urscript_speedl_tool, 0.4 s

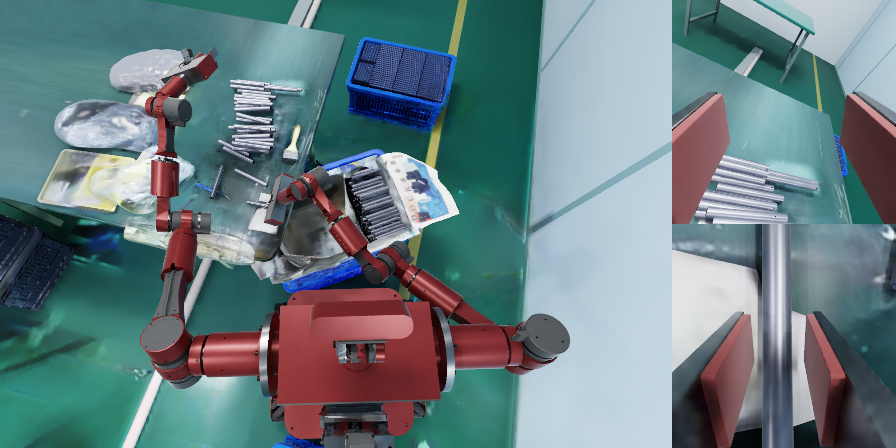R -242 1089 480, -46 86 23, 21 -14 97, 23. L -417 815 882, 27 25 93, 89 -44 -14, 50. Camera 1124, -1 94 35, 100 1 0

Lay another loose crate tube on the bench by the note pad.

speedl(in_tool([0.007, 0.003, -0.030, 0.00, 0.00, 0.00]), a=5) # right
rq_move(193) # right
speedl(in_tool([0.000, 0.000, 0.000, 0.00, 0.00, 0.00]), a=5) # left
rq_move(115) # left
